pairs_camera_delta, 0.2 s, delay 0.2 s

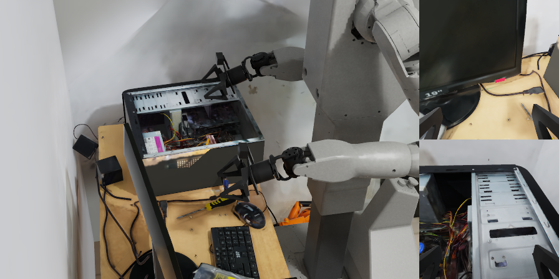R -13 -177 2112, -92 37 14, -13 -62 77, 89. L 37 125 1711, -94 30 14, -5 -56 82, 89. Camera 1378, 0 -79 -62

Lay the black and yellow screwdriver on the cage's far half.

R: position x=+41 y=-31 z=+9 rotation rx=-0.4 ry=+0.8 rz=+1.3 grip=-1 | L: position x=-6 y=+8 z=+15 rotation rx=-5.5 ry=+8.8 rz=+5.5 grip=-7
